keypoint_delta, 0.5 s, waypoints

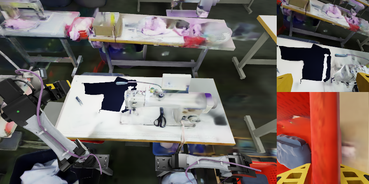R 648 1193 26, 55 74 -39, -78 62 6, 23. L -342 504 382, 29 39 88, 91 -40 -12, 75. Camera 1306, 0 83 56, 100 0 0

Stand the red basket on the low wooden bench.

R497508502526485499459527503 L500500500504498499496501501
